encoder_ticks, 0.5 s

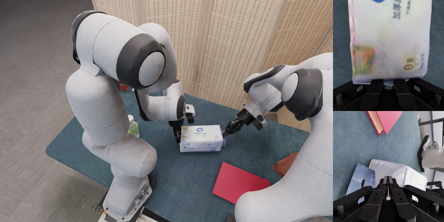R joints 4 31 6 -118 32 104 71, 391 -50 84, -65 46 -61, -48 37 80, 1. L joints -3 -2 -13 -167 -36 154 34, 279 154 60, -17 -21 -96, -85 -46 26, 6. Camera -196 -14 892, 57 28 -77, 44 -90 0
2088,2399,2122,708,2416,3230,2851,1,2016,2026,1904,149,1641,3799,2435,6

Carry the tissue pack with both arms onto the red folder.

2085,2330,2128,666,2441,3227,2866,1,2019,1920,1902,144,1694,3706,2364,6
